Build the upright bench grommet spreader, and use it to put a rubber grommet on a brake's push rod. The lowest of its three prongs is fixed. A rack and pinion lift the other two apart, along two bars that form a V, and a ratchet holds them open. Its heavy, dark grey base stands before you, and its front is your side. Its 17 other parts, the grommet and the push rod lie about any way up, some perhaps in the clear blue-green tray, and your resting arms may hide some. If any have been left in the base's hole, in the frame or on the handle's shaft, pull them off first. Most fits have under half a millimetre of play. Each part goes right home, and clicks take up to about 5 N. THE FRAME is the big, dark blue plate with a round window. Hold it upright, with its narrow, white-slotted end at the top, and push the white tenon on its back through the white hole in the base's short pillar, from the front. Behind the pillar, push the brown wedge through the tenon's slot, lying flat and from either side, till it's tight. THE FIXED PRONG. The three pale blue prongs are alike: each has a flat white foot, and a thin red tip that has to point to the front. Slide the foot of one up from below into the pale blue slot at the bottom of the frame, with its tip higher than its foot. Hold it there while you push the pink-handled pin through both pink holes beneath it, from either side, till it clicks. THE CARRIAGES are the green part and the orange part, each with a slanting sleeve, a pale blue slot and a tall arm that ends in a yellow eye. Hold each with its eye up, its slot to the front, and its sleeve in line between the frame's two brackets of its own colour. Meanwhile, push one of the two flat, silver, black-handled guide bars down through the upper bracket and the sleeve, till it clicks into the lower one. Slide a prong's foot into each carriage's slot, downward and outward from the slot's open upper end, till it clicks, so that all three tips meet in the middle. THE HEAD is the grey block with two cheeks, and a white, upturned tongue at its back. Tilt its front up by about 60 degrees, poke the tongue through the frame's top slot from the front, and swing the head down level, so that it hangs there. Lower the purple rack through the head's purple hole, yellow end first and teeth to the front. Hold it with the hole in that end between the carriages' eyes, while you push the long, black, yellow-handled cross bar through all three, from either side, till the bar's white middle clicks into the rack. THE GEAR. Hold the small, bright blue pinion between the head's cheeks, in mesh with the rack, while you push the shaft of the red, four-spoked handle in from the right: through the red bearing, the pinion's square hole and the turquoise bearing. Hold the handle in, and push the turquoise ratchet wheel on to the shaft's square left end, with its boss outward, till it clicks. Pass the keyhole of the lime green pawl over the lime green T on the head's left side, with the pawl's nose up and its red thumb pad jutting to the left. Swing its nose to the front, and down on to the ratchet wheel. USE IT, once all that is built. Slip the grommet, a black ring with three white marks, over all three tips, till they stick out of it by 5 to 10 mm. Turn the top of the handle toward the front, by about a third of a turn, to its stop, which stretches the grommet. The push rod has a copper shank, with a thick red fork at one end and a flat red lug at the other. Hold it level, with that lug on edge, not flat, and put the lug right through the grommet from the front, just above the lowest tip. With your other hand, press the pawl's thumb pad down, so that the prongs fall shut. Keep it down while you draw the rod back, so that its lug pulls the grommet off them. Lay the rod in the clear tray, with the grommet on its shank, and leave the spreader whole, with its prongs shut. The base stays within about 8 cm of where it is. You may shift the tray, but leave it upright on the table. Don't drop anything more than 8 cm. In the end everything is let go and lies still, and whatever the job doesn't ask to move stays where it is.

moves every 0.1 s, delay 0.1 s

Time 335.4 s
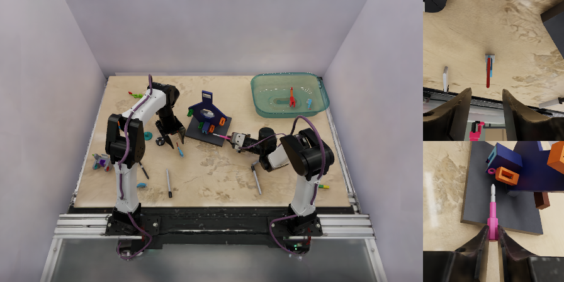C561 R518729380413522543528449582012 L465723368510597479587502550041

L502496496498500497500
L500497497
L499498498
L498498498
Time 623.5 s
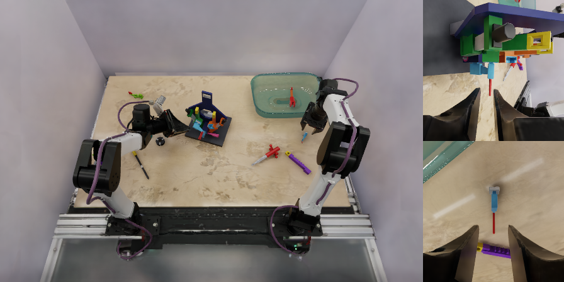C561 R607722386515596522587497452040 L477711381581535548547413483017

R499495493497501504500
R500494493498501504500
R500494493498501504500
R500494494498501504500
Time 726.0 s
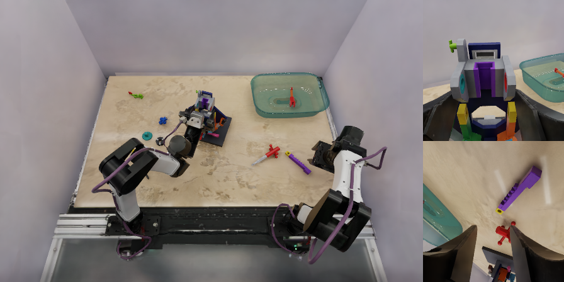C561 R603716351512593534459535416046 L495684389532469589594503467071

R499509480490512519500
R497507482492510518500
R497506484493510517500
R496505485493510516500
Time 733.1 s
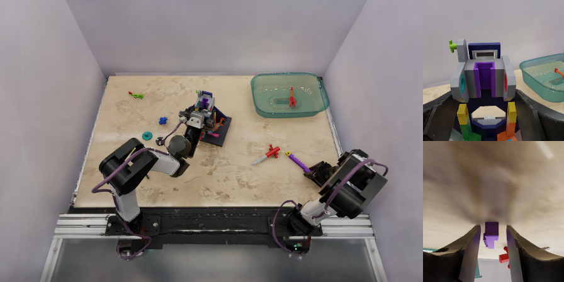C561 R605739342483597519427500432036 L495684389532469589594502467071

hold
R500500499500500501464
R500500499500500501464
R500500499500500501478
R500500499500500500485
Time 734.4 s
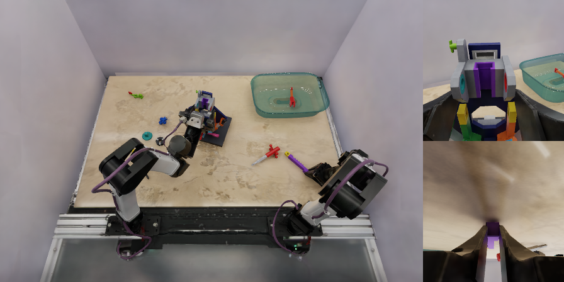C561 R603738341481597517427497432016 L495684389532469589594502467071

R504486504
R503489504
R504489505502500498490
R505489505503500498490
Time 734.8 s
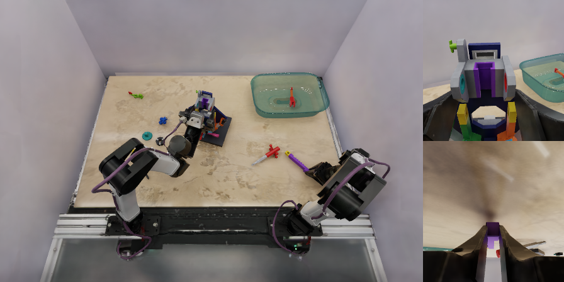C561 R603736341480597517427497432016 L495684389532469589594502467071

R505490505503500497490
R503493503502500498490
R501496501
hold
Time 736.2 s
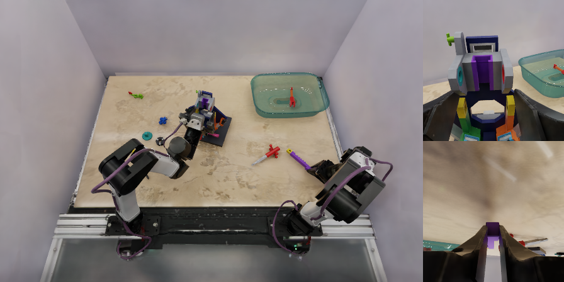C561 R604733342482597519427500432016 L495686387533471590594503466071

L499511497497499503500
L498511497497499504500
L498512498497499504500
L498512498496499504500
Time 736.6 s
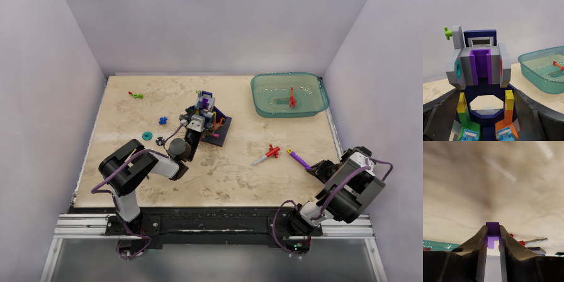C561 R604733342482597519427500432016 L495687386534472590594504466071

L498512497496499504500
L498513497496499504500
L498515497495499505500
L498517498495499505500
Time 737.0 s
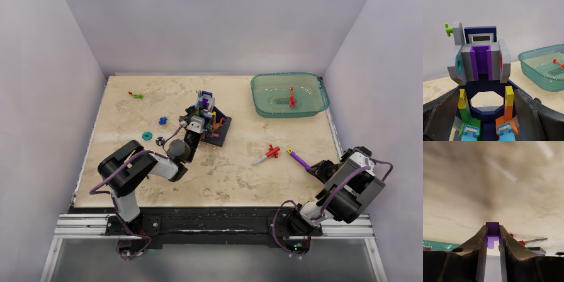C561 R604733342482597519427500432016 L495688385534473590594504466071

L498517498495499506500
L498520496494499507500
L498523495493499507500
L496528491491499510500
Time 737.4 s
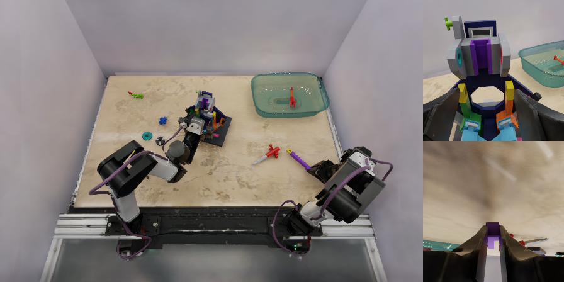C561 R604733342482597519427500432016 L494690384534475590594505466071

L494534489489499512500
L490538488487498514495
L489542488484498517495
L487545490482497519494
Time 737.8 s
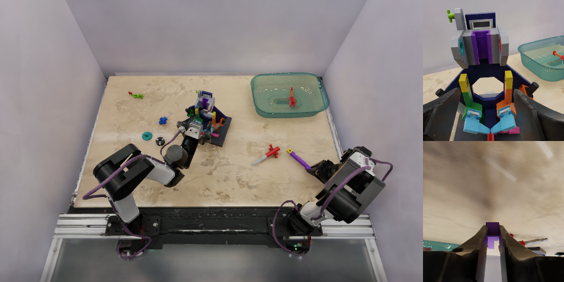C561 R604733342482597519427500432016 L492691379535477591594506466068

L487551491479497522500
L486558491476497525495
L485565490474497527500
L482568489473497528500
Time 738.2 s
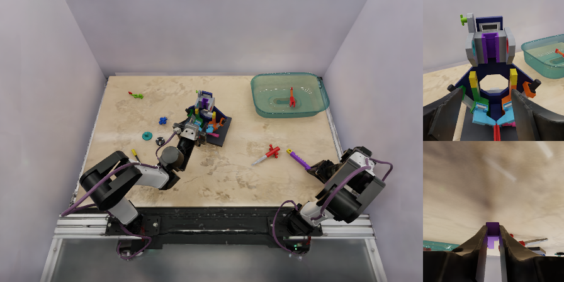C561 R604733342482597519427500432016 L488689376534480592594507467062

L480570488472497529500
L478570488472497529500
L475570488471497529500
L472570487470496529493
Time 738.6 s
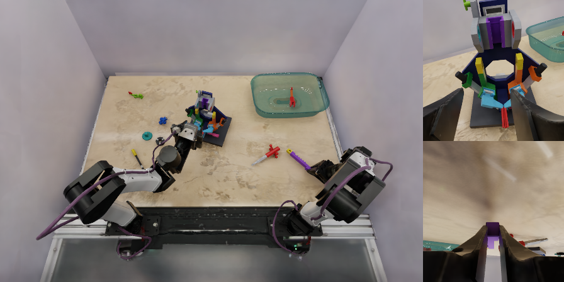C561 R604733342482597519427500432016 L485691374534492594594513468061

L475568490473496526493
L472568489473496526495
L468567489472495526500
L464564487470494527500
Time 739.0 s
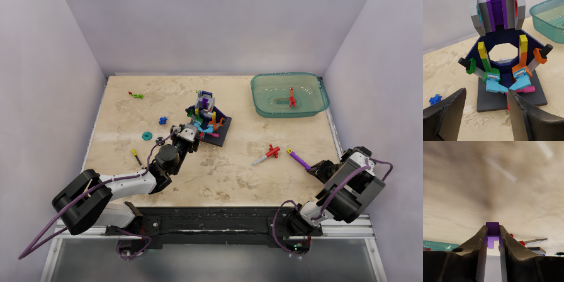C561 R604733342482597519427500432016 L482695371533504594592519467054

L463559485469494526500
L463556485468494525500
L464550487468494524494
L465545487467494523494
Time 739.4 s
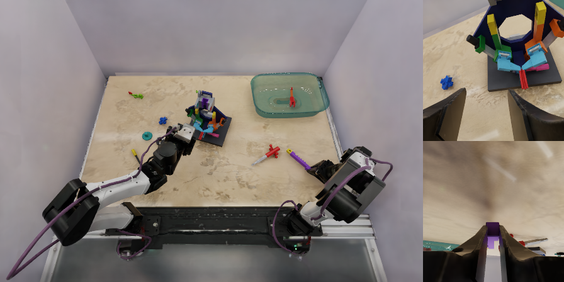C561 R604733342482597519427500432016 L475700370528520594591525468054

L466541488466494521493
L467538488465494520500
L467536490464494518500
L468535490463494517500
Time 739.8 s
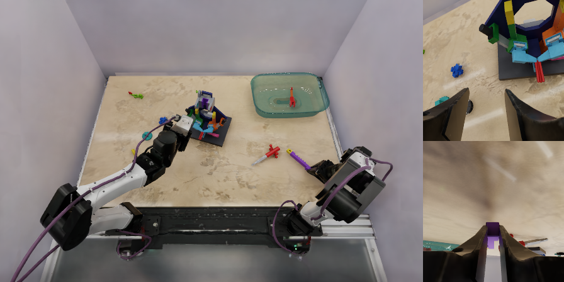C561 R604733342482597519427500432016 L469699372520534592591528469047

L469536493460493516500
L470536494459492514500
L469535498458491511500
L467534499457490509500
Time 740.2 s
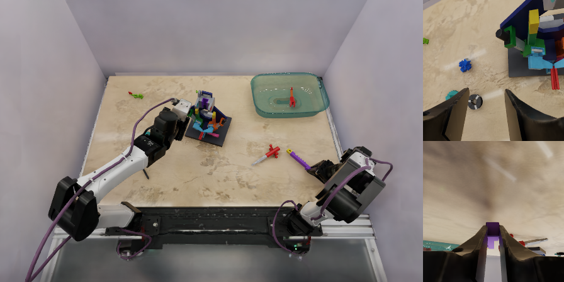C561 R604733342482597519427500432016 L466696380513550586592527471046

L465535501456489506500
L464536501455488504500
L462540497454487501500
L460542493454486499500
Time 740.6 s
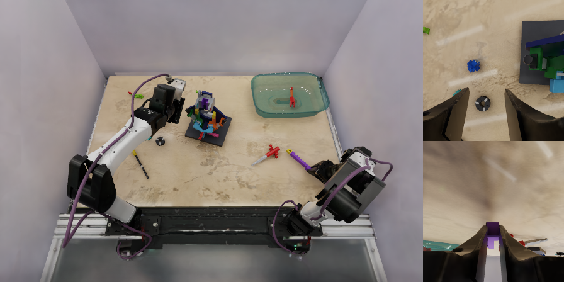C561 R604733342482597519427500432016 L460695393506566575595520476046

L457545487455484497500
L456545482455484496500
L454544473456483494500
L454541467456482493500
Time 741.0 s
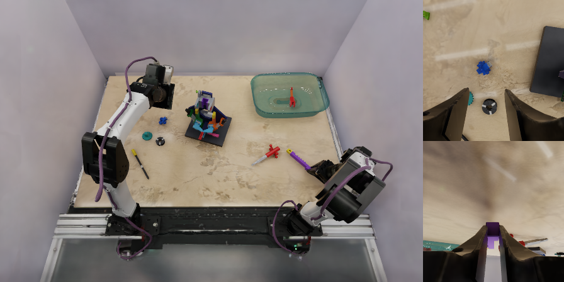C561 R604733342482597519427500432016 L450700405501579561599509487046

L453538457457481492500
L454535451457480491500
L456532441457480491500
L458528435458479490500
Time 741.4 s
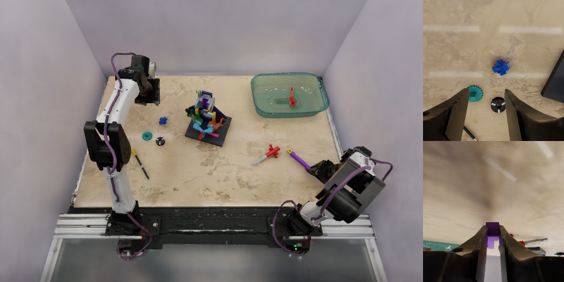C561 R604733342482597519427500432016 L436705409499589546600500503046

L472524436462485492500
L475519431463484491500
L476515429462483490500
L473513421460480489500
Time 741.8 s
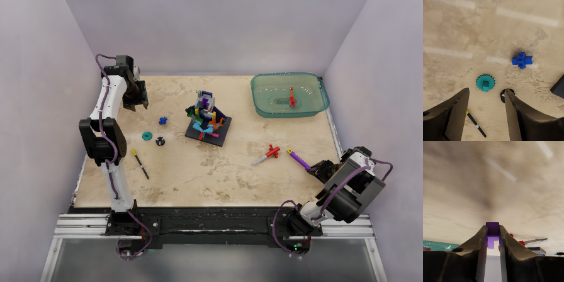C561 R604733342482597519427500432016 L425708404499594533598495519046

L479512428464484491500
L480512422462483490500
L488511417461483489500
L496511423463487489500
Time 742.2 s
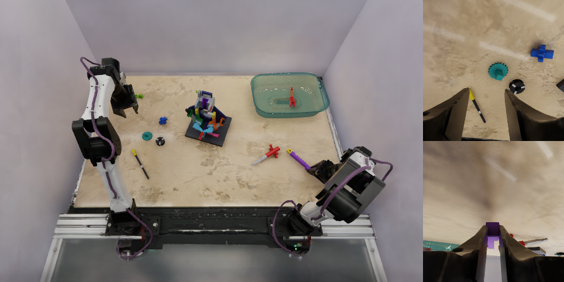C561 R604733342482597519427500432016 L415709397500597522594492535046

L496512417461485488500
L500511424464489490500
L505510429466491490500
L508514429467492490500
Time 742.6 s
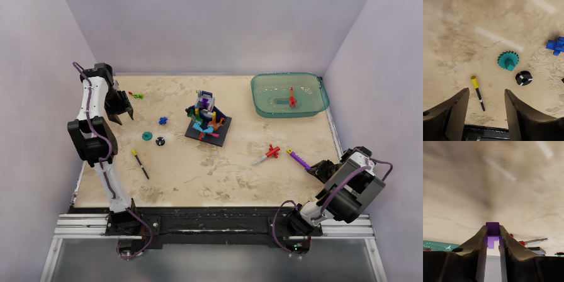C561 R604733342482597519427500432016 L411712390502599512589492545046

L510519427467492490500
L510523424466492490500
L508512433470492491500
L508505444476494492500
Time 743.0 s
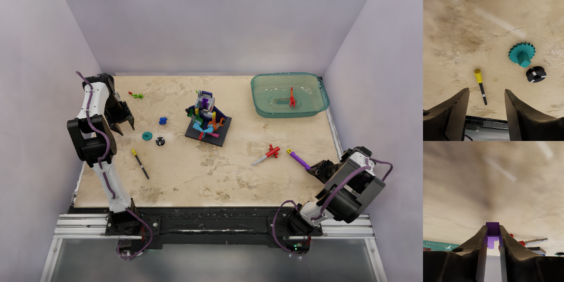C561 R604733342482597519427500432016 L411720382506600499587495549046

L509502450478495493500
L510502450478496493500
L510499450479496493500
L510497451479496493500
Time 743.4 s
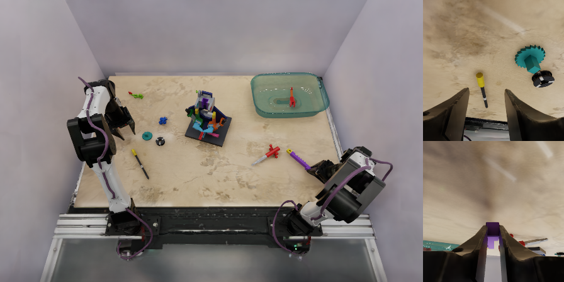C561 R604733342482597519427500432016 L411725380507600497586496550046

L510497450479496493500
L510495451479496494500
L510495451479496494500
L510492452479496494500
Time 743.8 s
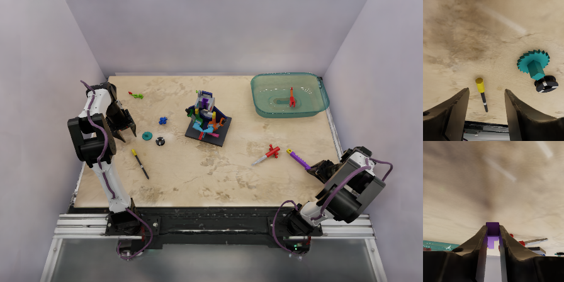C561 R604733342482597519427500432016 L412728379507600497586496550046

L510489452479496494500
L510487452479496494500
L510486451479496494500
L510486451478496493500
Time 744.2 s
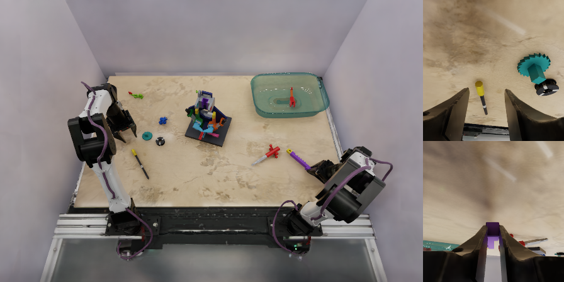C561 R604733342482597519427500432016 L412730379507600497586496551046

L510485451478497493500
L509486452479497494500
L509486454479498494500
L510487456480498495500
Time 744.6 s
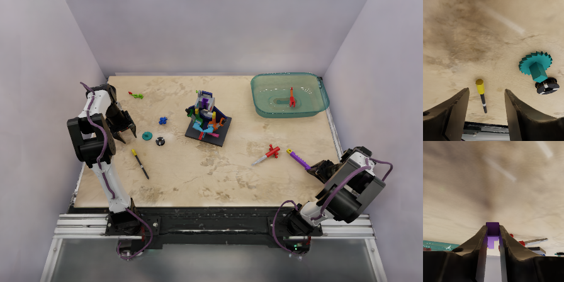C561 R604733342482597519427500432016 L411729378508600496585495553046

L510489460482499495500
L510490464483500495500
L508491469485500496500
L507492472487501497500
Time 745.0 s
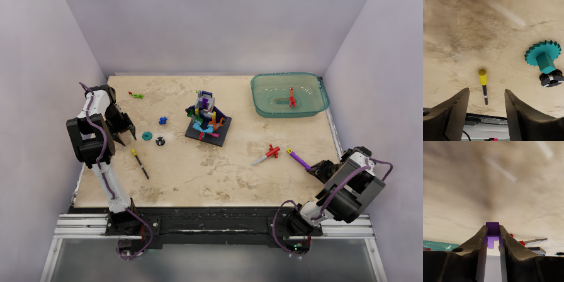C561 R604733342482597519427500432016 L412728374510599490584497554046

L505494477490501497500
L504495482492500498500
L503496487494501499500
L502497490495501499500
